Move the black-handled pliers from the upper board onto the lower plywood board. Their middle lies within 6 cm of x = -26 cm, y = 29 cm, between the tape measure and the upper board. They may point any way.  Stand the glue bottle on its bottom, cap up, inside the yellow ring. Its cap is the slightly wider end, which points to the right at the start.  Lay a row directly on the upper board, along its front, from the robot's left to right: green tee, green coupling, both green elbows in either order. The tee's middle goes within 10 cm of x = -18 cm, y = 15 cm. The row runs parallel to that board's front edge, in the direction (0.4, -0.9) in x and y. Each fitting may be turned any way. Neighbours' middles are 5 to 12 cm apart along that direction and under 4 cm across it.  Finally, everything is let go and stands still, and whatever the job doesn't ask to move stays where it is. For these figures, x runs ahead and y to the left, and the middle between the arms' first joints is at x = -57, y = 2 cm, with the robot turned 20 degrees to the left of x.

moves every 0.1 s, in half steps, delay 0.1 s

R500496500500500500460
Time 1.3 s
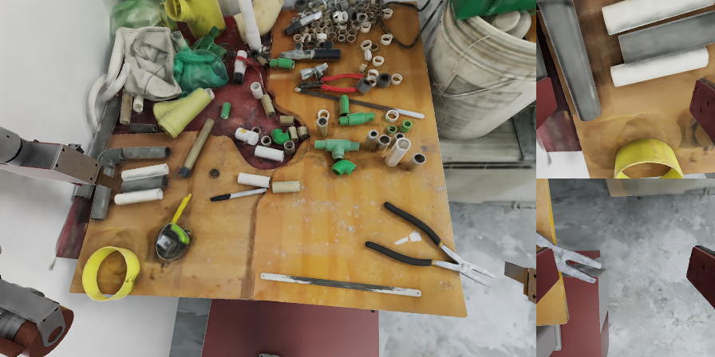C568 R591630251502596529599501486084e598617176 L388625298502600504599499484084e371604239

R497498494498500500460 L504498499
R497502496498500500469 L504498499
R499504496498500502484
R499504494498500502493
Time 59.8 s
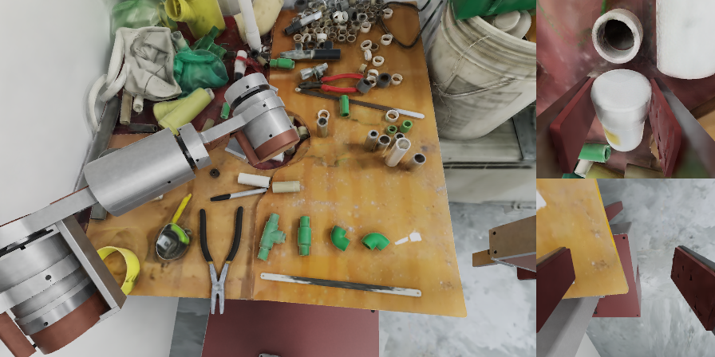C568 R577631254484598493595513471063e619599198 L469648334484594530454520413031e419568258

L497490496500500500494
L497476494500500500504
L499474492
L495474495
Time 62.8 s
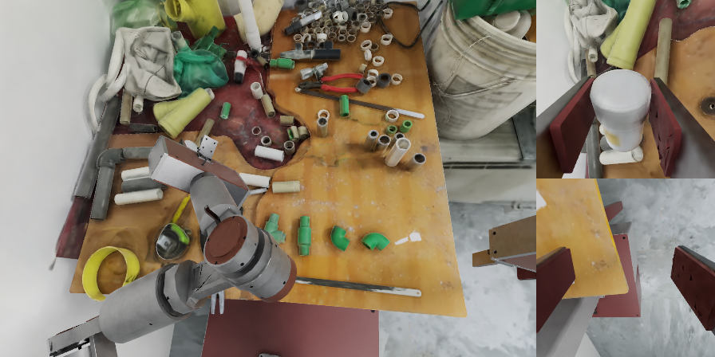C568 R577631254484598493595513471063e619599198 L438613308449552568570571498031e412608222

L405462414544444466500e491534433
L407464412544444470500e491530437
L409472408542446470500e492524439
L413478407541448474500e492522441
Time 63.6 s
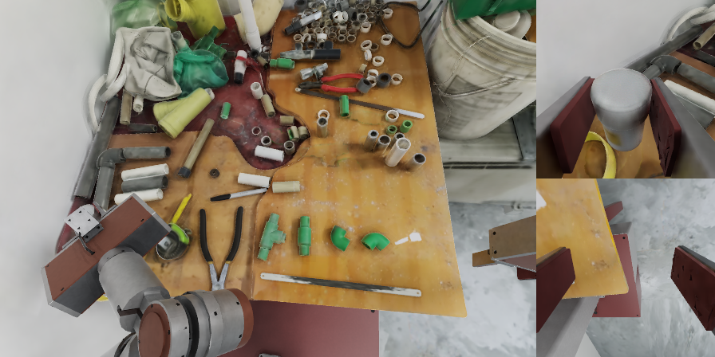C568 R577631254484598493595513471063e619599198 L403601272423542548558517580031e409617199

L460494443521472489500e498506472
L472496457515480494500e497504478
L480498474508488497500e498502486
L490500489504494497500e499502494
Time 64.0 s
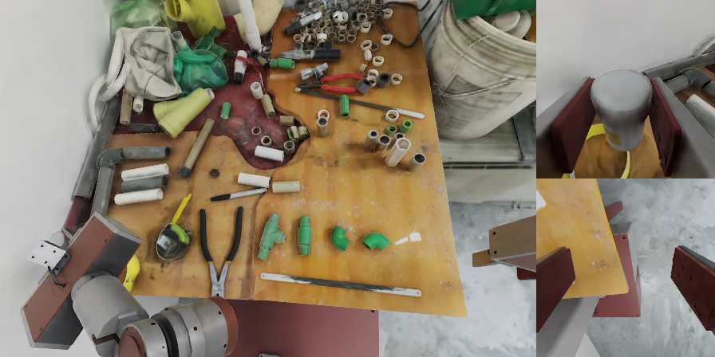C568 R577631254484598493595513471063e619599198 L397600263418541541547505588031e409618194

L495500495
L497498496
L497500496
L495500497
L495500497
hold
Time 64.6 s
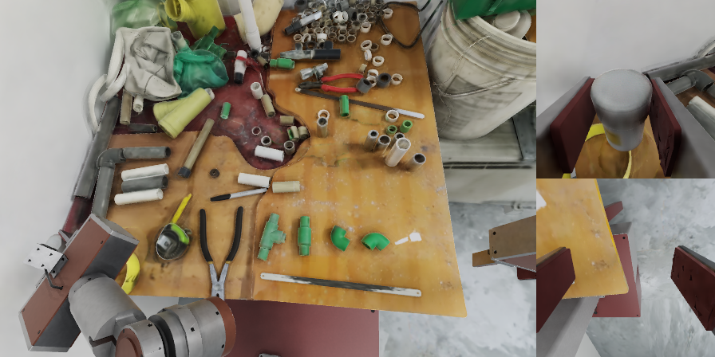C568 R577631254484598493595513471063e619599198 L397600263418541540546504589031e408619194

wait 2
L498508498e495502493
L496534499e481510478
L490566497502500502500e467516462
L483592490501502504500e452520446
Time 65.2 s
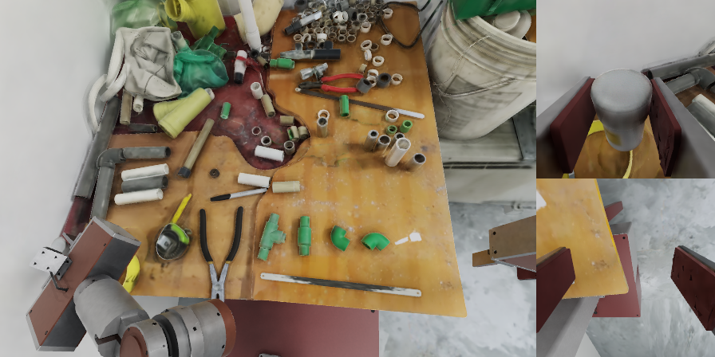C568 R577631254484598493595513471063e619599198 L396608262418541540545502589031e405620189

L479608481e447518439
L476616471e447514437
L473610467498500498500e450510442
L476588469e461506453
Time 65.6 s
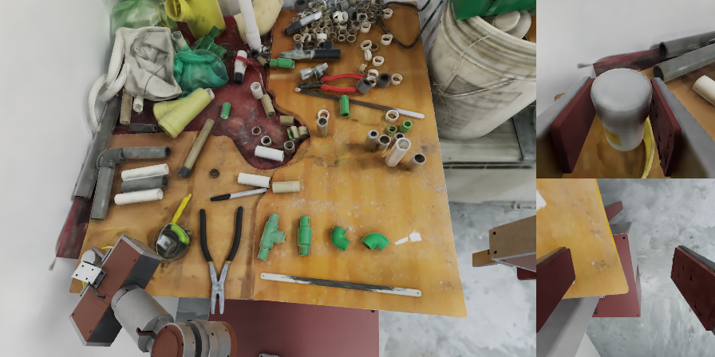C568 R577631254484598493595513471063e619599198 L391631257418541540545502589031e395623178

L485552478e476502471
L495520491e491500491
L498504498
hold
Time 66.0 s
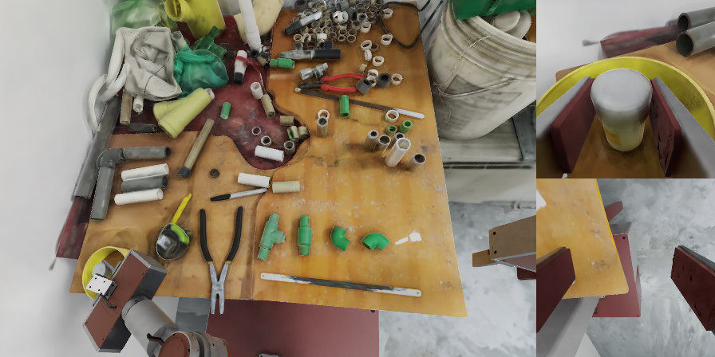C568 R577631254484598493595513471063e619599198 L389639254418541540545504589031e391624172

hold
hold
L500500500498500498526
L500498500498500498526
L504486499500500500511e487504526
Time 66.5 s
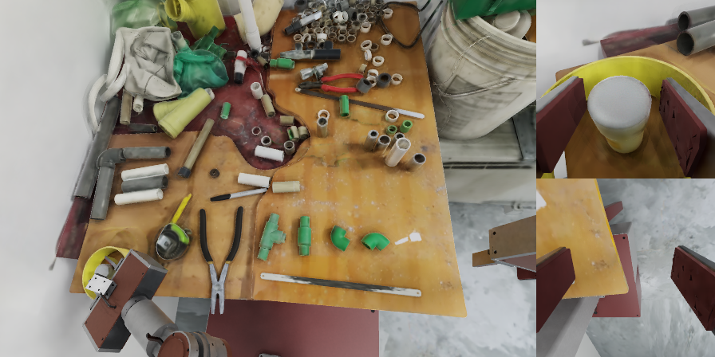C568 R577631253484598493595513471063e619599198 L389639254418542540545504589056e390624174

L506476497e487504534
L504472499
L506472499
L506474497
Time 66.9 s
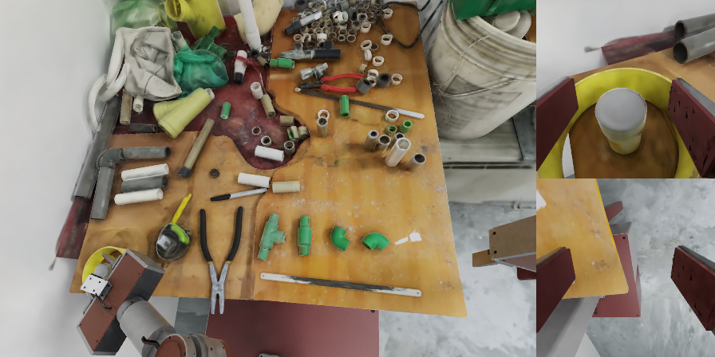C568 R577631253484598493595513471063e619599198 L390633254418541540546504589056e389624177

L504484497
L504482499
L506476497
L506474497
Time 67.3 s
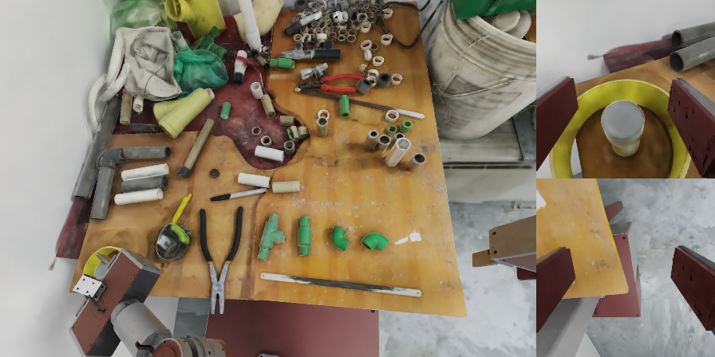C568 R577631253484598493595513471063e619599198 L391629253418541540546504589056e391624179

L504472497
L506472497
L504482499
L502494500
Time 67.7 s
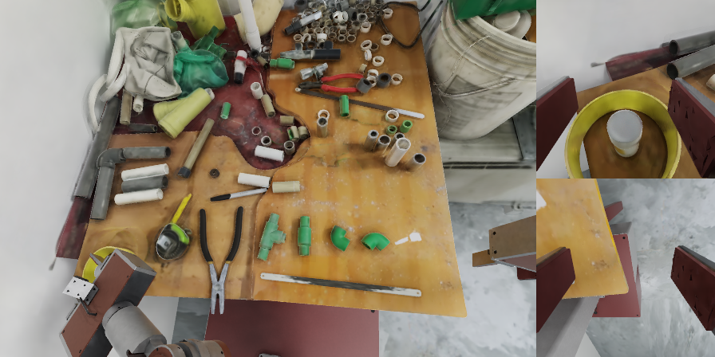C568 R577631253484598493595513471063e619599198 L392624253418541540545504589056e392624181

Le507498491
Le507498491
hold
hold
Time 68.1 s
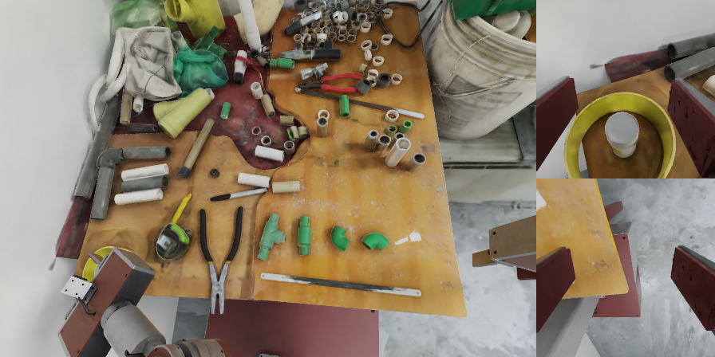C568 R577631253484598493595513471063e619599198 L392623253418541540545503589056e393624181

hold
hold
hold
hold
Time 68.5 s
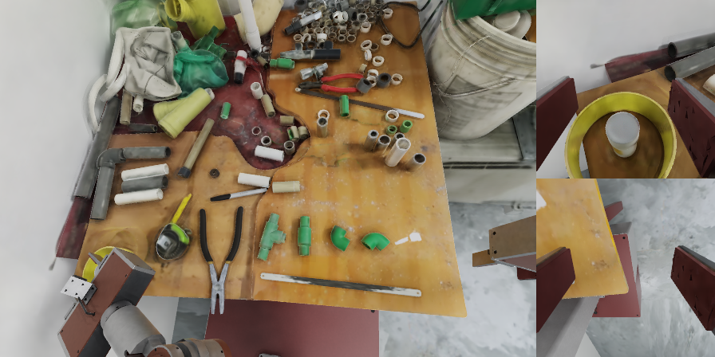C568 R577631253484598493595513471063e619599198 L392623253418541540545504589056e393624181

hold
hold
hold
hold
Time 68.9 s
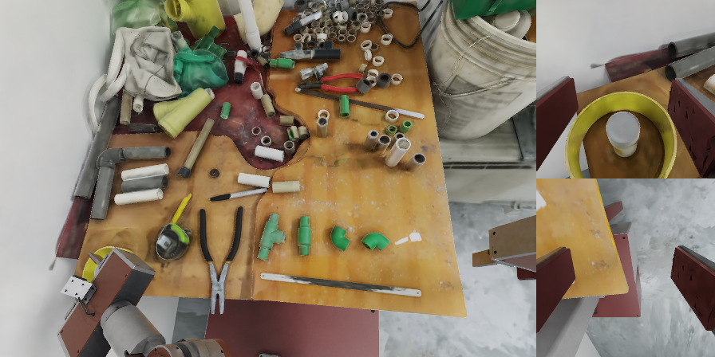C568 R577631253484598493595513471063e619599198 L392623253418541540545504589056e393624180

hold
hold
hold
hold
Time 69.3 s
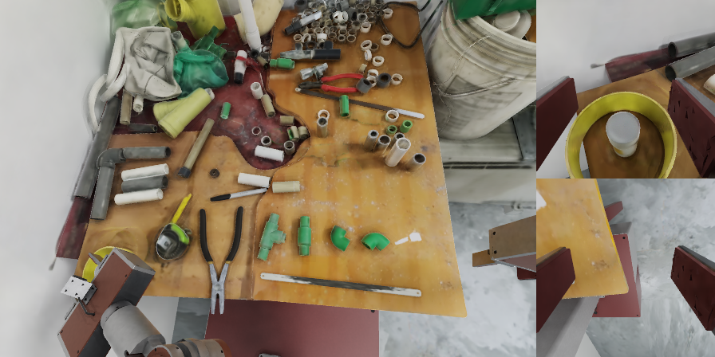C568 R577631253484598493595513471063e619599198 L392623253418541540545504589056e393624180

done
